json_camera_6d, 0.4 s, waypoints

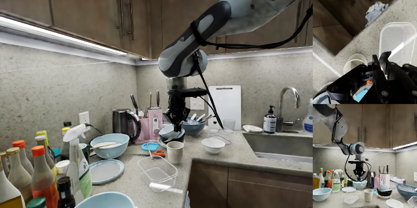R 92 108 660, 4 99 14, -86 11 -49, 12. Camera 585, -4 -99 -16
{"arm": {"position": [0.092, 0.108, 0.660], "rotation": [0.502, 0.098, -0.859, -0.864, 0.108, -0.493], "gripper": 0.012}}

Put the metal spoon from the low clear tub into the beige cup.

{"arm": {"position": [0.122, 0.085, 0.729], "rotation": [0.613, -0.253, -0.748, -0.744, 0.134, -0.655], "gripper": 0.000}}
